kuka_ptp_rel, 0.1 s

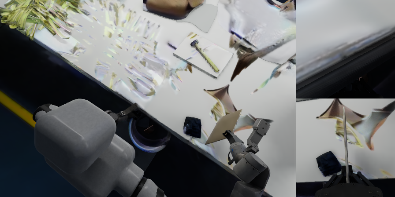R joints -78 78 91 -115 131 65 -38, 401 -421 268, 55 7 -83, 0 -100 -9, 4. L joints 32 6 21 -106 4 27 -5, 295 43 -117, 65 -37 -67, -42 -90 9, 9. Camera 124 -150 1014, 25 17 -95, 57 -82 0

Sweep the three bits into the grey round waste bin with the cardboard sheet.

R: PTP_REL {A1 -0.23, A2 -0.55, A3 -1.73, A4 -0.64, A5 -3.37, A6 -1.38, A7 2.83}
R: GRIP(0.0)
L: GRIP(0.0)
